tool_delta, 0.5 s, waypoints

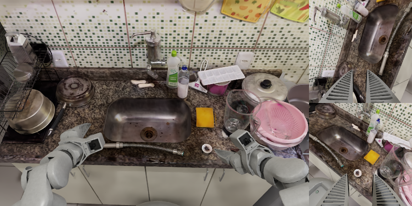R 230 789 422, -21 73 65, 83 -22 52, 61. L -255 755 471, 1 65 76, 29 73 -62, 32. Camera 1030, -2 79 62, 100 3 0

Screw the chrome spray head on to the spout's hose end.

R495503562521477466501 L507493561478493610501
